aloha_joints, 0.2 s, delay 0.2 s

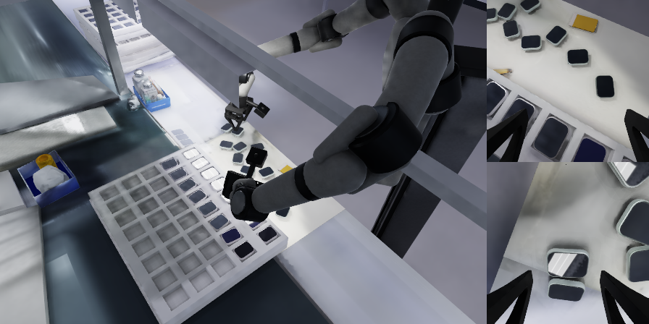R joints -40 30 -45 -72 -61 -53 -63, 474 -150 34, 1 0 -100, 17 99 0, 62. L joints -65 70 -96 -86 31 -33 -52, 311 226 136, -9 -71 -70, -99 13 -1, 89. Camera 170 806 846, 20 -67 -71, -96 -29 0
[-1.139, 1.217, -1.671, -1.505, 0.545, -0.569, -0.901, 0.99, -0.695, 0.524, -0.786, -1.253, -1.060, -0.920, -1.105, 0.69]

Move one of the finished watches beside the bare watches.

[-1.139, 1.217, -1.671, -1.505, 0.545, -0.569, -0.901, 0.99, -0.680, 0.492, -0.758, -1.201, -1.090, -0.914, -1.090, 0.69]
